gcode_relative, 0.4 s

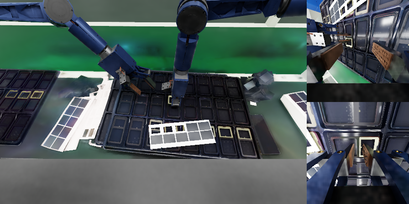R 334 -77 45, 0 0 -100, 100 -9 0, 18. L 357 33 106, -13 -61 -78, 4 79 -62, 63. Base. Head 0 57. Camera 22 2 533, 55 1 -84, 0 -100 -1

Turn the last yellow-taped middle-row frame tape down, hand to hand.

T1 G91 G1 X1.1 Y0.6 Z3.1 A0.0 B-0.3 C0.0 S5.3
T2 G91 G1 X-1.0 Y-2.5 Z8.4 A-1.6 B0.0 C-0.4 S65.3
